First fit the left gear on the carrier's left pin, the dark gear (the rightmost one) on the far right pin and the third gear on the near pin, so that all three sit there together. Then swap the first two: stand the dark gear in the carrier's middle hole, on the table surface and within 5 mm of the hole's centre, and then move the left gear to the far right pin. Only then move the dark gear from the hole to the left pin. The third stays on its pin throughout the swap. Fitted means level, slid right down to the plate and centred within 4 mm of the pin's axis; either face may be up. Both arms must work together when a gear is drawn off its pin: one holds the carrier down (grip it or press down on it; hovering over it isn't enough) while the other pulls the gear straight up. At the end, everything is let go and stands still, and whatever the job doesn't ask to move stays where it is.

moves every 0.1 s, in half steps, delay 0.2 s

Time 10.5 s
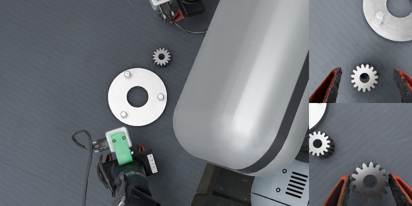C580 R509725343458589483462500593042 L486726265486588546596500529058

L497508493
L497508493
L499508492
L497508493
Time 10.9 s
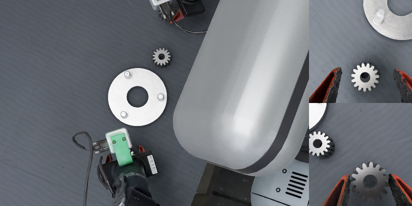C580 R509725343458589483462500593042 L486727264486588546596500529058

L497508493
L497508493
L497506493
L498504494
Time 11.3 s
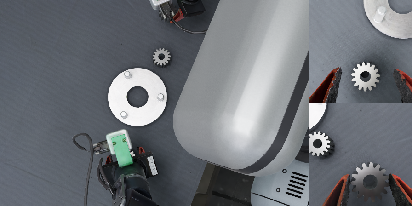C580 R509725343458589483462500593042 L486728264486588546596500529058

L498504494
L498504494
L498504494
L498502496
hold
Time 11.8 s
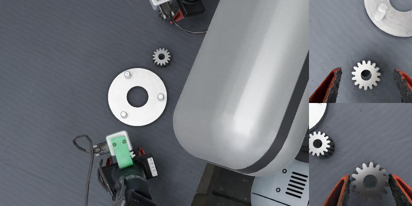C580 R509725343458589483462500593042 L486728263486588545596500530058

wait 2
L500512500
L502524499
L503524497
L501522497
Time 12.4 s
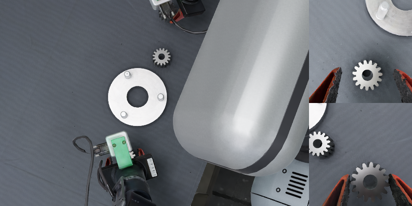C580 R509725343458589483462500593042 L486731263486588545596500530058

L500524500
L498526501
L498524501
L498512501500500500471
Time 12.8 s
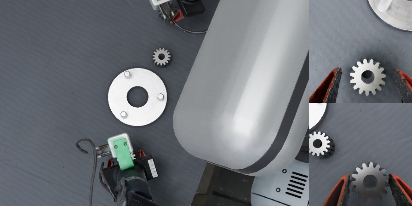C580 R509725343458589483462500593042 L486735263486588545595500530058

L501504502500500500471
L501500502500500500483
L501500502500500500489
L501498502500500500488
